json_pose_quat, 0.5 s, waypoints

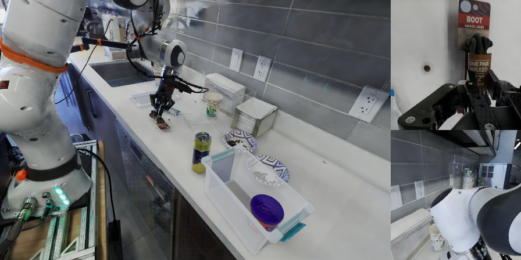R 361 286 39, -39 -28 -88, -88 -17 45, 20. Camera 188 -511 514, 36 74 -56, 92 -38 9
{"arm": {"position": [0.361, 0.286, 0.039], "rotation": [0.239, 0.761, -0.599, -0.068], "gripper": 0.020}}

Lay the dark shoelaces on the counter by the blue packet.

{"arm": {"position": [0.368, 0.286, 0.022], "rotation": [0.230, 0.760, -0.607, -0.045], "gripper": 0.004}}
